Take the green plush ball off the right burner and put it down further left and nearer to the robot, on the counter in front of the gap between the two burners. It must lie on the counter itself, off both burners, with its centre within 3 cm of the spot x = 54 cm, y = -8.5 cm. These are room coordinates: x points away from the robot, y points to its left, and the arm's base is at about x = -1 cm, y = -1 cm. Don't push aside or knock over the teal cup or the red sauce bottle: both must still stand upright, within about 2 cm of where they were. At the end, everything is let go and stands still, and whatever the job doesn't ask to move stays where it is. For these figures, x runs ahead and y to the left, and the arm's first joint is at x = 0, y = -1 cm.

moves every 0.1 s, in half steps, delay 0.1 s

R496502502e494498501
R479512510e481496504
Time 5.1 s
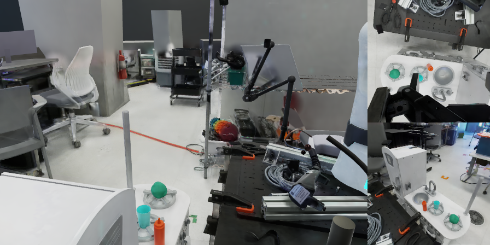C521 R527492432511599490496491401088e632427401

R457526522502502501500e458492509
R428544537e430488516
R401564553503504502500e401486524
R378584571e371488533
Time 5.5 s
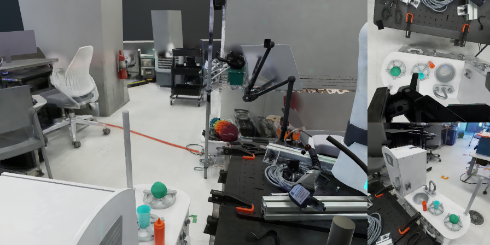C521 R520497435510599491495491400088e625426402

R361606586503506502500e346494543
R349628597503504502500e327506552
R346654605503504502500e314522563
R347678610503504502500e307540570
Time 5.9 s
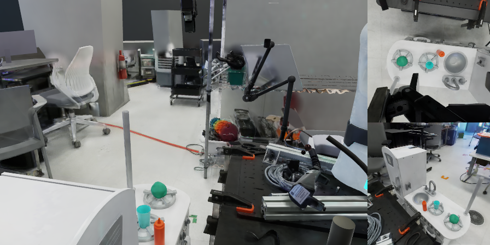C521 R503512445508599493492494401088e609426407

R352700614503504502500e304560578
R363720616502504504500e305582583
R401658583e360568564
R413670579e366582566
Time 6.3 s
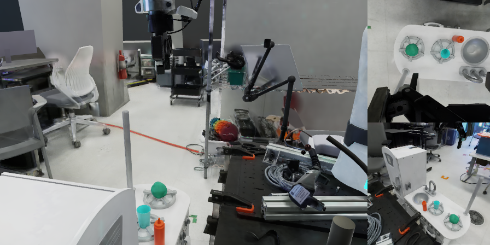C521 R483546463507600496488497401088e581434418

R420686579501500506500e374598568
R425718585502502508500e373620575
R441750583503502507500e373642582
R456688560e407612561
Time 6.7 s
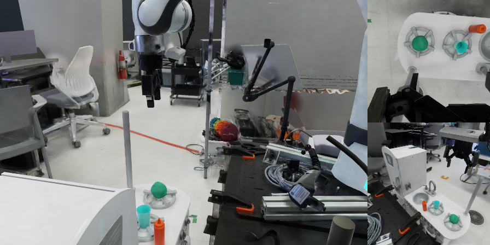C521 R476576473505600498487499401088e564447427

R468688553499502504500e420620560
R476682549500502507500e432624556
R486692548502502508500e440632556
R499698542502500508500e448636554
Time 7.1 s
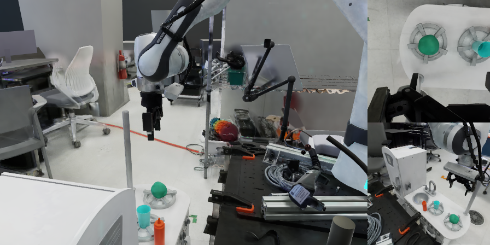C521 R475605480504600499485500401088e552465435

R506686535500500507500e458632549
R509658527500500507500e468618541
R503618521500500507500e481594533
R493574515500500507500e490564522
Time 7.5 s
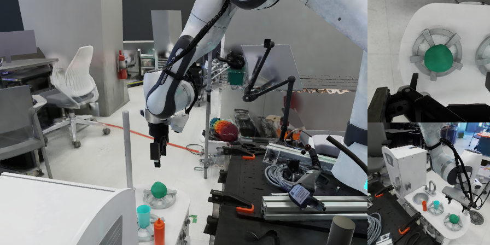C521 R480632484503600501484501401088e546481440

R483534511498500506500e496536514
R480508509
R480496509
R484496506
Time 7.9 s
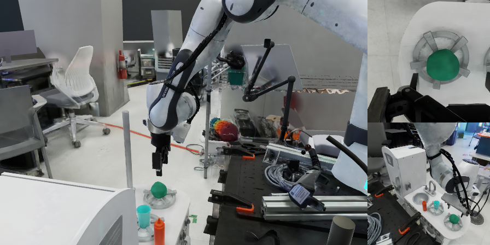C521 R479636485502600501483501401088e545486442

R489498502
R492500502
R494500501
R496502502
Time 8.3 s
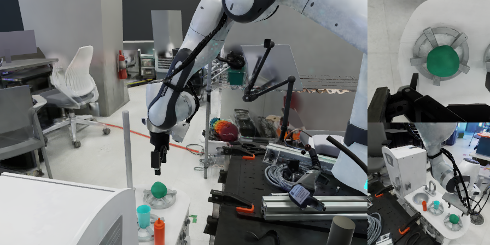C521 R478636485500600500484500401088e545486442

hold
hold
hold
hold
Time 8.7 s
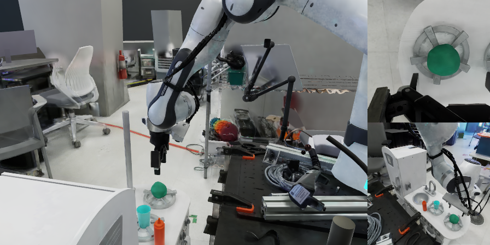C521 R478636485500600500484500401088e545487443

hold
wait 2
R495524504
R488550507
R488576507
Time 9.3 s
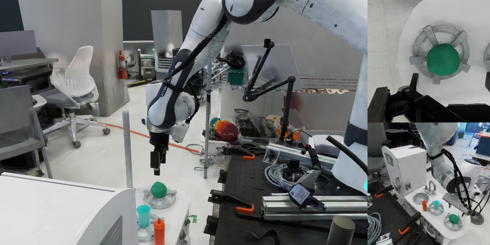C521 R477638485500600500484500401088e545489443

R492588505
R492576505
R492566505
R488554507
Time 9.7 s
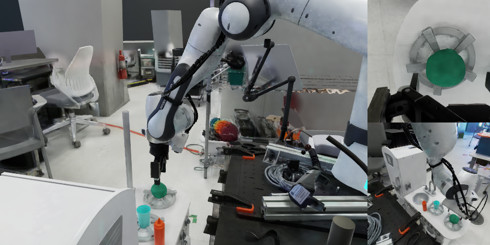C521 R478649485501600499484499401088e544498443

R488544507
R490538508
R491532506
R493524507
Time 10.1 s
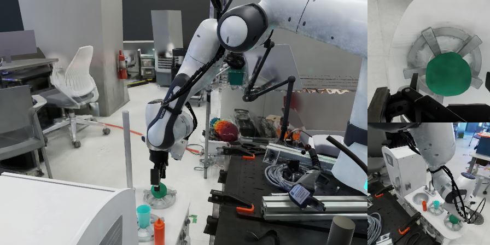C521 R477655485501600499484499401088e543504444

R494520506
R494520506
R495520504
R495518504
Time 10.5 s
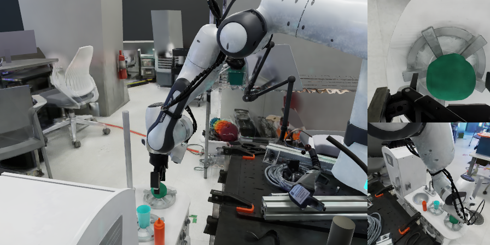C521 R477658486501600499484500401088e543508444

R495514504
R495512504
R496508502
R496504502
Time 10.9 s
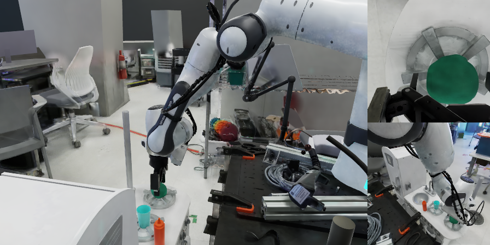C521 R477660486501600500484500401088e543510444

R498502503
hold
R499502502500500500460
R499502502500500500460
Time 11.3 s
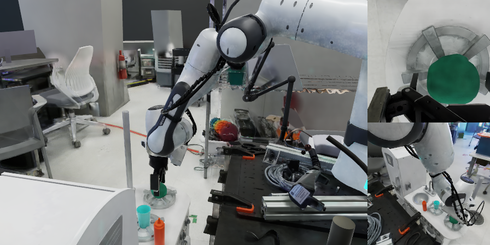C521 R476660486500600500484500401085e543510444

R500502500500500500460
R500502500500500500460
R500500500500500500460
R500500500500500500460
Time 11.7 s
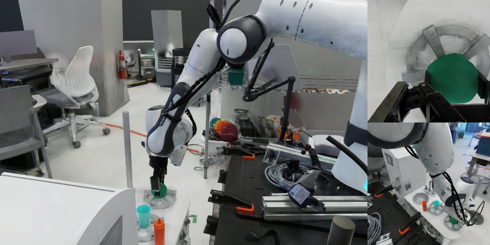C521 R476660486500600500484500401057e543510444

R500500500500500500460
R500500500500500500460
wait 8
R503478495
R505456492
R518434469
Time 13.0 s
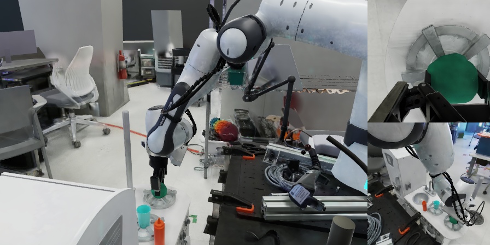C521 R476660486500600499484499401057e543508444

R535414446
R552420424
R564434408
R562450419
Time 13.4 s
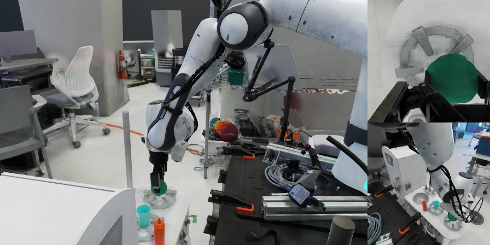C521 R478653479499600499485498401057e543501442

R566474421
R566492421
R558496437503504499490
R550510445503506499490
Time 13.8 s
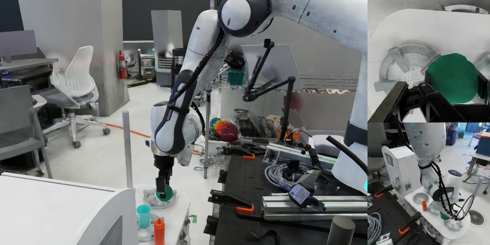C521 R485653468500600498487498401057e542495439

R542516458504506501490
R535522465504506501490
R526522474504506501490
R521524483504506501490
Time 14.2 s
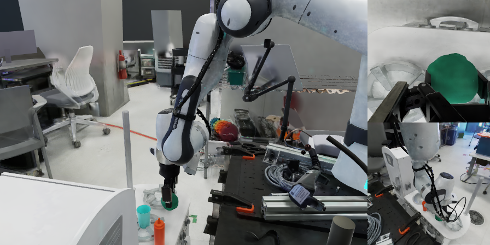C521 R489657461501600498487498401057e541495437

R515524491504506501490
R510520495503506502490
R507518500505506503490
R502516501505506503490
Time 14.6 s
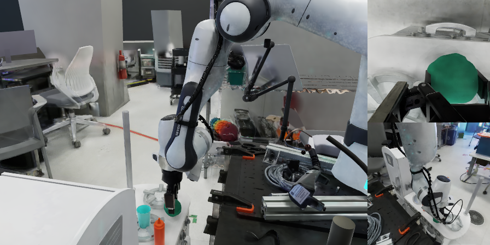C521 R491661459501600498486498401057e540498437

R501512503503506502490
R498512503503506502490
R498514503503506502490
R498514503503506502490
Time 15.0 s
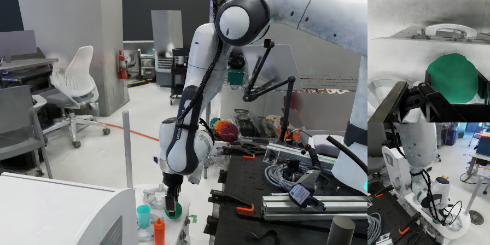C521 R492663459501600498486498401057e540500437

R499510502503506502490
R498504503503506502490
R498500503503506502490
R498498503503506502490
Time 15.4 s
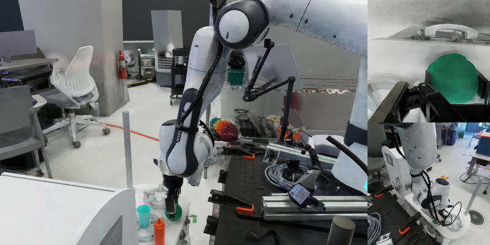C521 R492665459501600498486498401057e540501437

R499498504503506502490
hold
hold
R503498502
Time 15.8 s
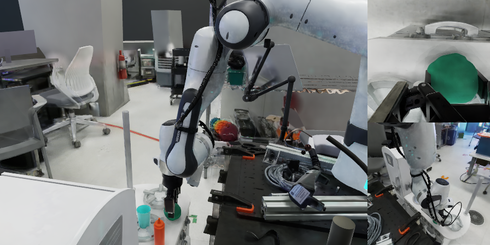C521 R491664459500600499484499401057e540502436

R506498502
R506498502
R506498502
R506498502
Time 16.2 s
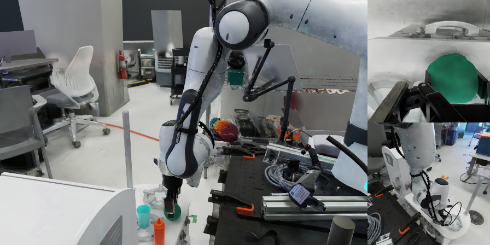C521 R491665459500600499484499401057e539502436

R504498501
hold
hold
hold
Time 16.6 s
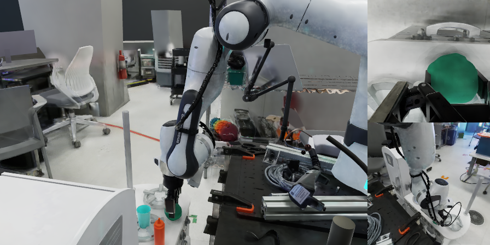C521 R492665460500600500484500401057e539502436

R498496499
R498496499500498500531
R498496499500498500531
R498494499500498500531
R500494500500498500523
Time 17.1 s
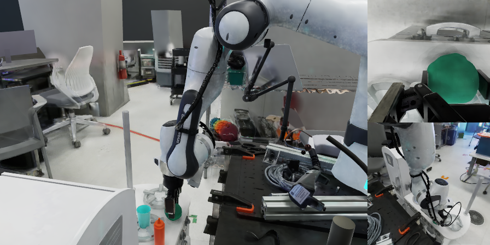C521 R492665460500600500484500401074e539502436

R500490500500498500514
R500488500
R503454499
R503422499
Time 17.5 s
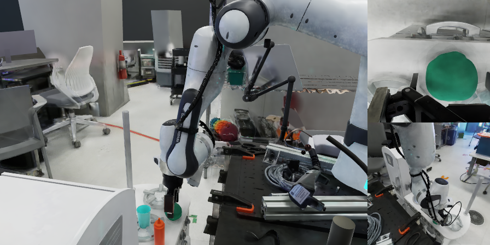C521 R491663460500600500484500401088e540498435

R503382499
R506350499
R512332496
R520324491499498494500
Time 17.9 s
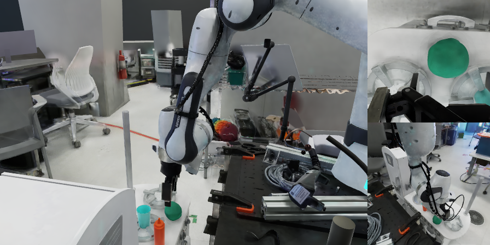C521 R488646461497600501484501401088e542485434

R525330490497498493500
R527336489497500493500
R527386489497500493500
R525434490497500493500
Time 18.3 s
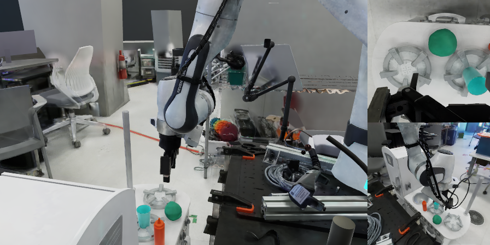C521 R489623461497600501484501401088e548468431

R523474491497500493500
R518498495497500493500
R511506498497500493500
R504504501
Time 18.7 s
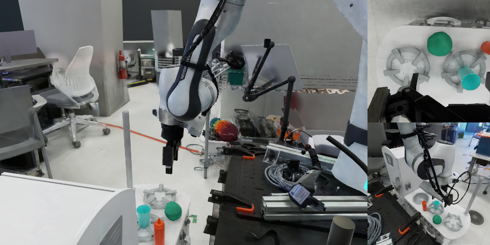C521 R491619459498600501484500401088e551462430

hold
R496500502
R493500503
R493500503
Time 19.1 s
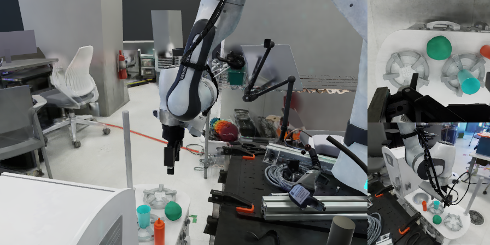C521 R492620459500600500484500401088e551462430

R495502504
R496502502
hold
R500504500
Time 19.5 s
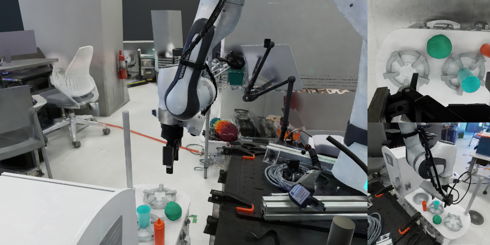C521 R491619459500600499484499401088e551462430

R500504500
R500504500
R500504500
hold
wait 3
